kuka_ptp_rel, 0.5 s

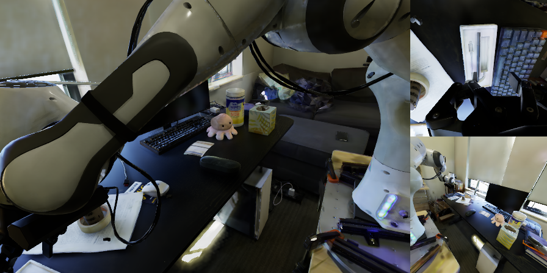R joints 45 52 -2 -74 11 145 28, 586 580 127, 17 27 -95, -20 95 24, 61. Camera 154 598 499, 51 -74 -44, -84 -54 -5

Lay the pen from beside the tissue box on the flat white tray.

PTP_REL {A1 -0.23, A2 -1.21, A3 0.25, A4 -0.98, A5 0.05, A6 -0.30, A7 -0.06}
GRIP(60.4)
